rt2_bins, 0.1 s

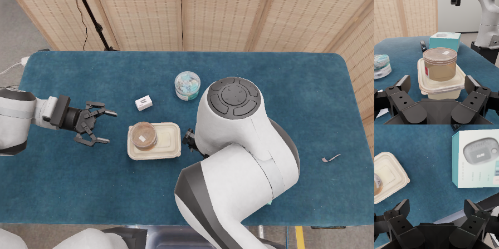R 288 -45 250, 0 1 -100, -42 -91 -1, 85. L 394 270 126, -8 -97 -25, -100 9 -3, 85. Camera 143 3 845, 36 2 -93, 6 -100 0

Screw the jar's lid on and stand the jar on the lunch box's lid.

0 128 128 128 128 128 128 0 128 128 128 128 127 128 0
